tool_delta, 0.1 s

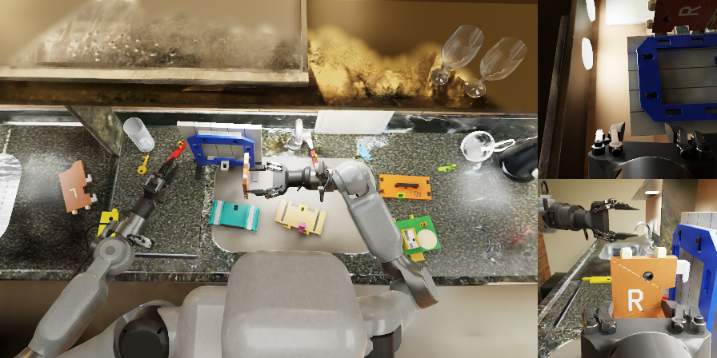R -47 1046 364, -97 26 4, 4 0 100, 68. L -251 952 378, 46 5 88, -6 100 -3, 58. Camera 1217, 1 94 33, 100 -1 0

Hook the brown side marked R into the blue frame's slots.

R495502501501500500487 L500500500500500500500
